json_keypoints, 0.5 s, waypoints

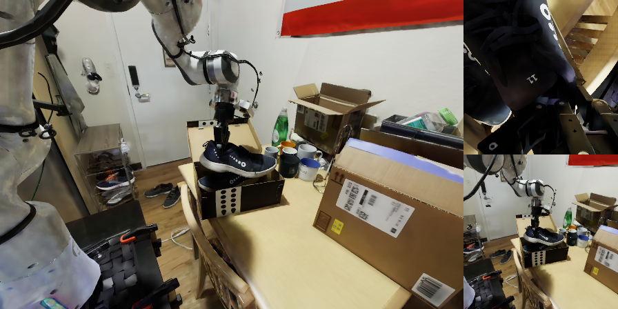R 489 114 229, -34 -36 -87, -68 -55 49, 14. Camera 181 -390 539, 51 72 -48, 82 -57 3
{"arm": {"points": [529.2, 157.2, 333.9, 500.3, 123.4, 221.2, 477.5, 105.0, 237.5]}}

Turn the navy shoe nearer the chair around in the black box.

{"arm": {"points": [511.7, 147.0, 331.1, 488.2, 100.9, 222.4, 476.9, 87.7, 232.3]}}
